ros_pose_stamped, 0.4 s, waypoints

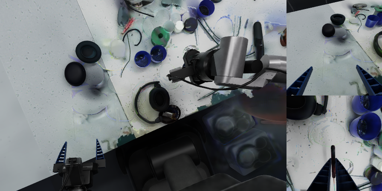R 373 -139 72, 12 11 -99, 99 2 12, 8. L 245 317 124, 78 -21 -59, -29 -96 -3, 101. Camera 357 104 843, -4 -7 -100, -34 -94 7
right_pose: {position: {x: 0.3726, y: -0.1386, z: 0.0723}, orientation: {x: 0.695, y: 0.715, z: 0.082, w: 0.004}}
right_gripper: {position: 0.0084}
left_pose: {position: {x: 0.2450, y: 0.3167, z: 0.1240}, orientation: {x: 0.880, y: -0.138, z: 0.452, w: 0.051}}
left_gripper: {position: 0.1010}

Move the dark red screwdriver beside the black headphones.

right_pose: {position: {x: 0.3035, y: -0.1237, z: 0.0423}, orientation: {x: 0.619, y: 0.782, z: 0.062, w: -0.044}}
right_gripper: {position: 0.0000}
